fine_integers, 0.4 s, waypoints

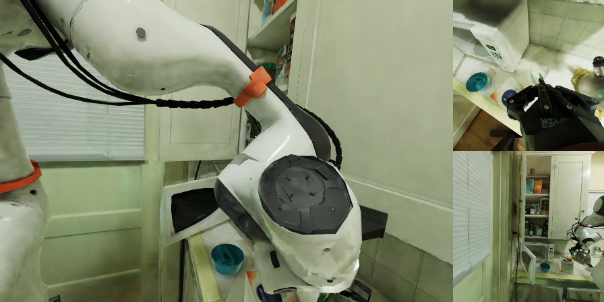R 442 -330 216, 71 5 -70, 1 -100 -6, 1. Camera 53 -404 503, 71 69 -13, 70 -71 7
44171,-32965,21582,-28429,254,-11805,123

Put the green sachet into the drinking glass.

47046,-32795,21586,-27477,1237,-13865,0
